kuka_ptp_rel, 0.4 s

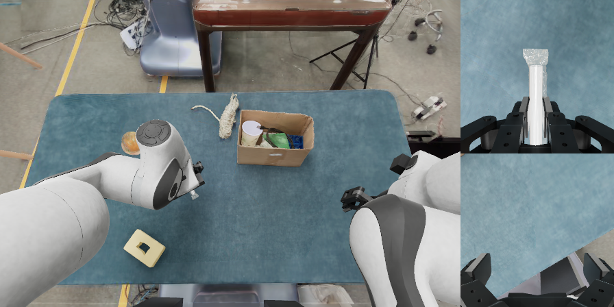R joints -16 -40 2 -154 2 114 -28, 322 -325 304, 0 0 -100, -53 -85 0, 85. L joints -13 9 -3 -142 -4 150 92, 457 111 96, -2 -4 -100, -50 87 -3, 12. Camera 235 -34 863, 39 1 -92, 2 -100 -1

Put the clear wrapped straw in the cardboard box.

R: GRIP(85.0)
L: PTP_REL {A1 -1.66, A2 -1.43, A3 -1.96, A4 10.74, A5 -7.26, A6 -12.65, A7 -12.43}
